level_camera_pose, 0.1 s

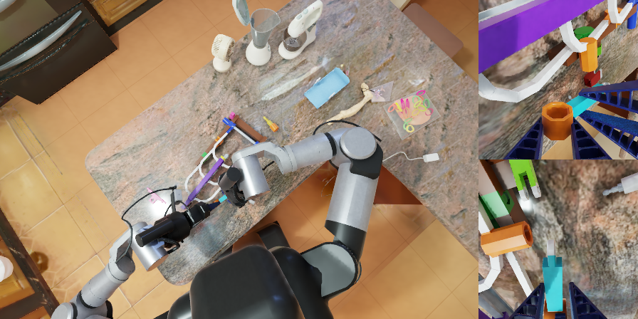R -44 887 17, -21 97 -15, 58 0 -81, 24. L -82 888 -10, 59 69 41, 56 -72 41, 26. Camera 960, 0 99 17, 100 0 0
R489722254479597485558500419024 L480722247559569541556428541026

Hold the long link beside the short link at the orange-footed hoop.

L480722247559569541556428541000
